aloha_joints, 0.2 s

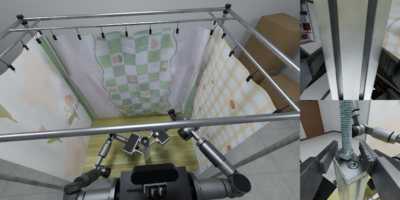R joints -5 118 -103 -41 89 -95 43, 305 43 330, -54 83 -12, 84 54 0, 33. L joints -112 -94 110 -64 -93 98 -87, 302 28 224, -47 -88 -1, 88 -47 -1, 61. Camera -45 10 1294, 62 -3 -79, -8 -100 -2
[-1.960, -1.639, 1.916, -1.115, -1.627, 1.716, -1.510, 0.66, -0.093, 2.062, -1.794, -0.720, 1.561, -1.659, 0.759, 0.36]

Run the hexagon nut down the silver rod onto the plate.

[-1.962, -1.640, 1.914, -1.107, -1.628, 1.718, -1.515, 0.22, -0.095, 2.059, -1.795, -0.719, 1.560, -1.659, 0.751, 0.36]
